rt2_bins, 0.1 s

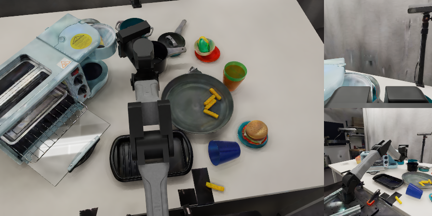R 705 58 161, 90 42 12, 43 -90 -3, 0. Camera 3 8 830, 51 -8 -86, -13 -99 1

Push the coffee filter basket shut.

0 122 132 128 129 128 139 254
